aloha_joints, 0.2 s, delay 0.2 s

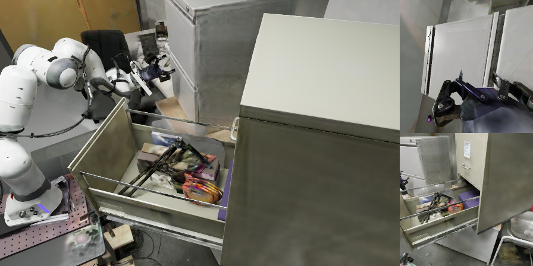R joints 27 39 12 -103 -136 85 55, 723 306 364, 86 -29 41, 40 -12 -91, 87. Camera 391 -798 1022, 28 64 -71, 91 -41 -1
[0.477, 0.675, 0.218, -1.800, -2.381, 1.492, 0.964, 0.99]

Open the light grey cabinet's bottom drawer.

[0.476, 0.738, 0.203, -1.702, -2.400, 1.515, 0.932, 1.00]
